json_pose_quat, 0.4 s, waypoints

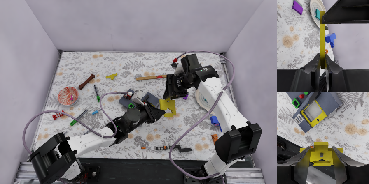R 345 -124 191, 19 46 -87, 17 -89 -43, 41. L 271 -89 178, 64 -73 -24, -21 -47 86, 8. Camera -5 10 909, 46 2 -89, 2 -100 0
{"right": {"position": [0.345, -0.124, 0.191], "rotation": [0.232, -0.964, -0.061, -0.114], "gripper": 0.041}, "left": {"position": [0.271, -0.089, 0.178], "rotation": [0.508, 0.783, 0.092, 0.347], "gripper": 0.008}}

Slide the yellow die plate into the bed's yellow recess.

{"right": {"position": [0.337, -0.144, 0.228], "rotation": [0.231, -0.964, -0.065, -0.119], "gripper": 0.040}, "left": {"position": [0.270, -0.089, 0.177], "gripper": 0.000}}
